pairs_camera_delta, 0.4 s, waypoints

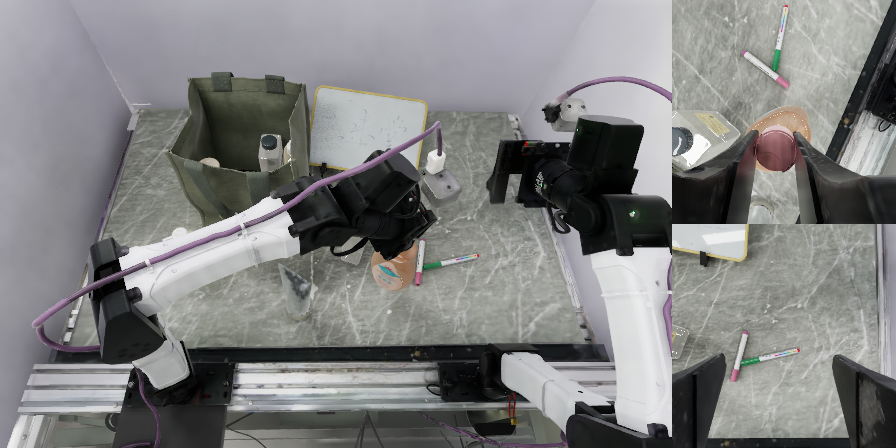R 310 -73 678, -5 -41 91, 100 -1 5, 88. L 118 22 674, 67 7 74, 41 79 -45, 30. Camera 852, 4 -51 -86

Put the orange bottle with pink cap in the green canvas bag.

R: rotation rx=+0.0 ry=-0.1 rz=+0.0 grip=-1 | L: position x=-70 y=-94 z=-111 rotation rx=+4.9 ry=+1.0 rz=-14.9 grip=-30
